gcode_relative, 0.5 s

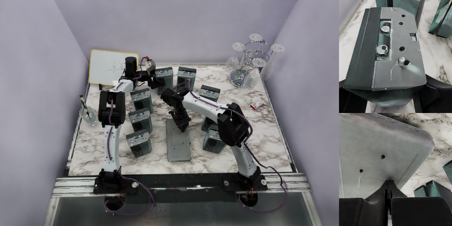R 266 -18 55, 0 -3 -100, 37 -93 3, 2. L 554 83 111, 17 -98 -14, -98 -18 1, 59. Camera -146 61 940, 50 -1 -87, -2 -100 1

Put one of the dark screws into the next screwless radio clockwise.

T1 G91 G1 X28.6 Y12.8 Z35.5 A7.1 B-8.8 C1.6 S0.0
T2 G91 G1 X0.0 Y0.0 Z0.0 A0.0 B0.0 C0.0 S48.2
